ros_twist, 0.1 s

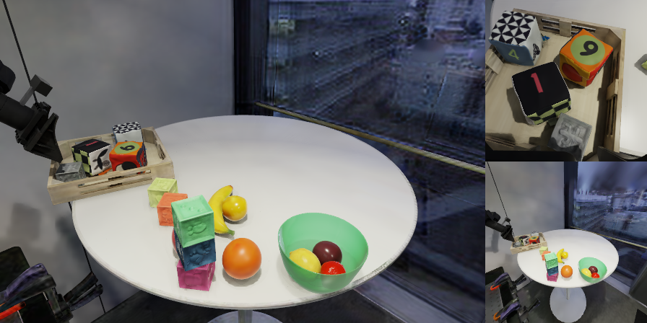R 340 338 102, 69 -11 -72, -13 -99 3, 68. Camera 182 -478 455, 62 62 -48, 70 -71 0

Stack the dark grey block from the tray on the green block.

twist: {linear: {x: 0.017, y: -0.010, z: -0.014}, angular: {x: -0.01, y: -0.03, z: -0.44}}
gripper: {position: 0.068}
